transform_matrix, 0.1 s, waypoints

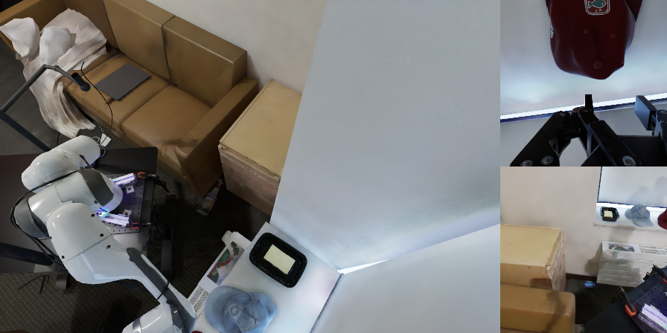R 460 -703 267, 22 -33 -92, 81 59 -2, 50. Camera 622 -485 1258, 4 45 -89, 100 -7 0
matrix: -0.547 0.809 0.218 0.460 0.736 0.588 -0.335 -0.703 -0.399 -0.023 -0.917 0.267; gripper: 0.050

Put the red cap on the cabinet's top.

matrix: -0.538 0.818 0.202 0.460 0.764 0.575 -0.293 -0.726 -0.356 -0.004 -0.934 0.215
